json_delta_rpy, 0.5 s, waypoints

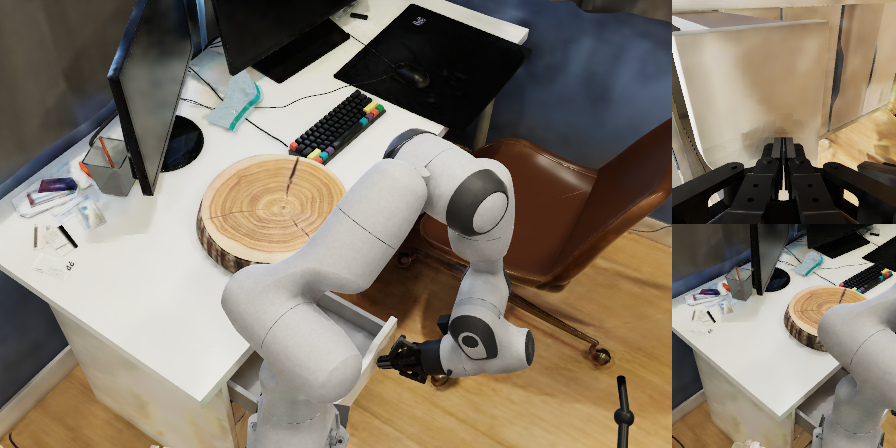R 248 -135 -95, 8 83 -55, -23 -52 -82, 1. Camera -575 -172 1304, 64 11 -76, 18 -98 0

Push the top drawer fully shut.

{"arm": {"position": {"x": 20.2, "y": 46.1, "z": 0.0}, "rotation": {"roll": -0.1, "pitch": 0.0, "yaw": 0.2}, "grip": 0.00}}
